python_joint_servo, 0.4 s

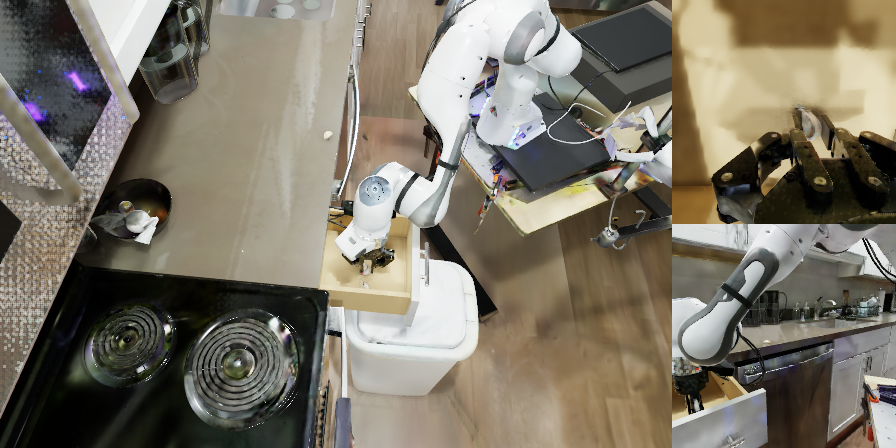R joints 18 42 5 -100 -5 143 -33, 608 255 -154, 0 0 -100, -86 52 0, 25. Camera 946 778 1001, -23 -50 -84, -90 43 0
arm.servo_j([0.317, 0.735, 0.087, -1.753, -0.084, 2.487, -0.573])
arm.gripper.move(0.025)

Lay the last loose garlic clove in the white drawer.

arm.servo_j([0.316, 0.727, 0.087, -1.761, -0.084, 2.487, -0.573])
arm.gripper.move(0.049)
